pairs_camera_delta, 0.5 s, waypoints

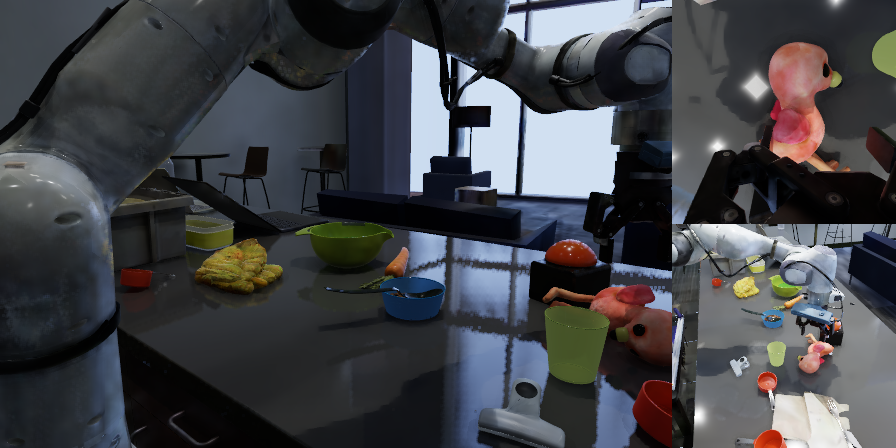R 441 56 680, 1 99 17, -100 2 -6, 83. Camera 336, -2 -98 -20

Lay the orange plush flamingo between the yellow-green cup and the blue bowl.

position x=+14 y=+101 z=+20 rotation rx=+1.5 ry=-2.0 rz=-1.1 grip=+1
